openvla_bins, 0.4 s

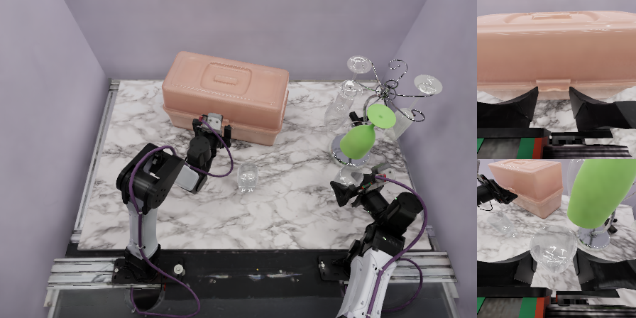R 316 59 899, -42 -73 53, 91 -34 25, 68. L -70 -118 1035, 24 -84 48, 97 22 -9, 69. Camera 955, 2 -50 -87

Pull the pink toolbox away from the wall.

90 107 124 129 123 119 78 128 129 129 127 128 128 79
